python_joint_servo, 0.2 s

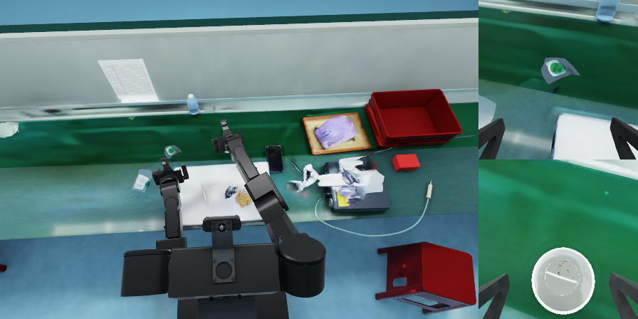R joints -42 -4 28 -53 -15 -6 54, 633 -7 63, 59 21 -78, 33 -94 0, 96. L joints 7 1 3 98 -1 8 -46, 489 246 78, 84 15 -53, 19 -98 4, 99. Camera -90 -30 1234, 47 -3 -88, -5 -100 0
right.servo_j([-0.739, -0.077, 0.484, -0.918, -0.265, -0.103, 0.944])
right.gripper.move(0.096)
left.servo_j([0.117, 0.010, 0.044, 1.707, -0.016, 0.146, -0.804])
left.gripper.move(0.099)

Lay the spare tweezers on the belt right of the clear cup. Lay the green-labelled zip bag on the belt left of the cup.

right.servo_j([-0.650, 0.102, 0.459, -1.118, -0.351, -0.013, 1.025])
right.gripper.move(0.090)
left.servo_j([0.239, 0.041, 0.044, 1.573, -0.057, 0.255, -0.894])
